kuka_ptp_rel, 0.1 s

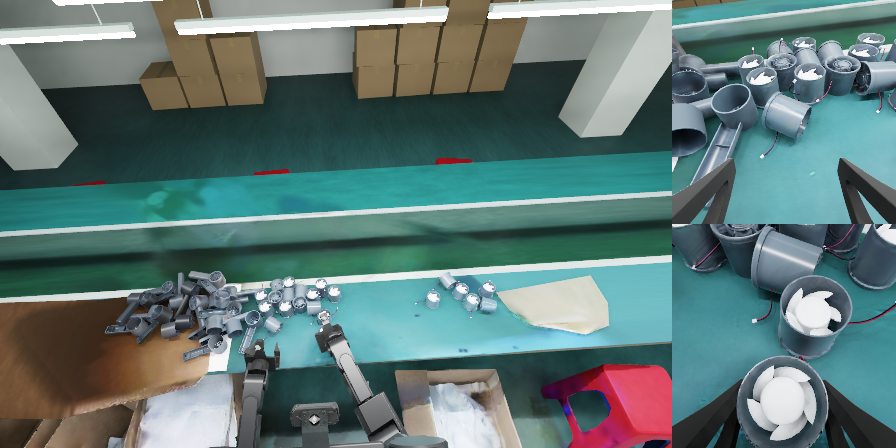R joints -18 -3 25 -82 -4 -3 53, 506 1 45, 67 28 -69, 39 -92 -1, 53. L joints -3 -6 -1 106 2 -3 -35, 444 219 97, 92 -4 -39, -7 -99 -8, 76. Camera -75 -53 1267, 69 -1 -72, -5 -100 -3

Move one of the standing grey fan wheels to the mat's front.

R: GRIP(40.3)
L: PTP_REL {A1 1.71, A2 -2.20, A3 -1.79, A4 -0.06, A5 -1.50, A6 -2.50, A7 -3.26}
L: GRIP(78.3)
